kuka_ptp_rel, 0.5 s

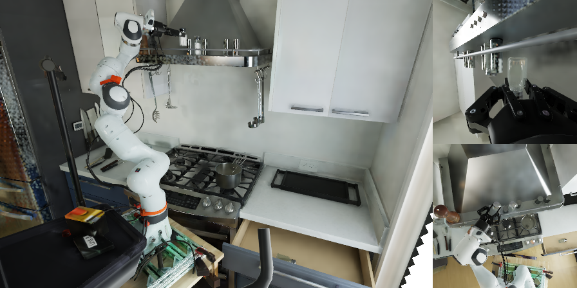R joints -60 -42 59 -65 -7 113 42, 474 297 905, 89 -41 -20, 42 91 2, 40. Camera -502 -835 857, 69 62 -38, 67 -74 0

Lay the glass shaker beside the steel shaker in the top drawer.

PTP_REL {A1 -0.27, A2 0.33, A3 0.43, A4 0.60, A5 -0.07, A6 -0.51, A7 0.00}
GRIP(0.0)
